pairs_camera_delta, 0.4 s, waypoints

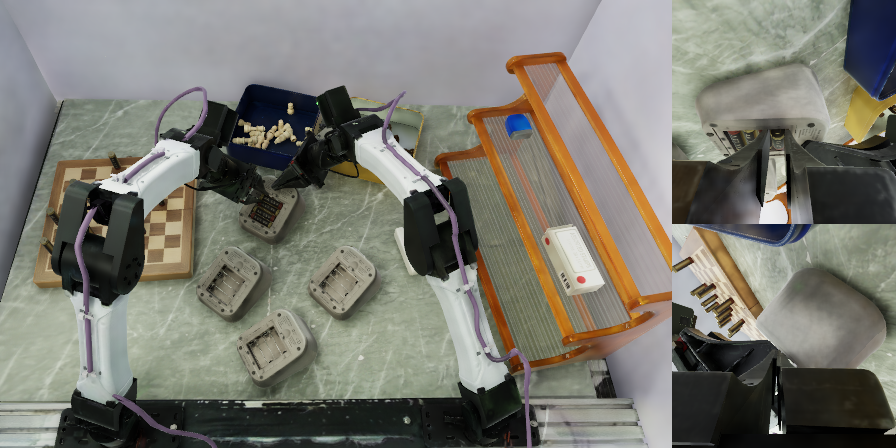R -115 -83 1080, -74 25 62, 59 68 43, 0. L -156 -58 1081, 24 20 95, 46 -89 7, 13. Camera 968, 5 -51 -86

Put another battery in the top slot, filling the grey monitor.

R: position x=+14 y=+17 z=+20 rotation rx=-1.5 ry=+1.7 rz=-0.1 | L: position x=+3 y=-2 z=-8 rotation rx=+0.8 ry=+0.6 rz=+0.2 grip=+15
